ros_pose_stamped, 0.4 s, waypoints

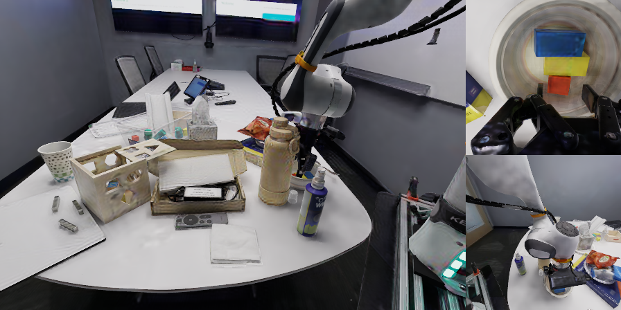R 395 -127 48, 7 14 -99, -78 62 3, 54. Camera 195 554 443, 50 -74 -45, -82 -57 5
pose: {position: {x: 0.3953, y: -0.1265, z: 0.0479}, orientation: {x: -0.431, y: 0.899, z: 0.047, w: 0.059}}
gripper: {position: 0.0536}

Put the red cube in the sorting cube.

pose: {position: {x: 0.3961, y: -0.1305, z: 0.0361}, orientation: {x: -0.431, y: 0.900, z: 0.044, w: 0.055}}
gripper: {position: 0.0530}
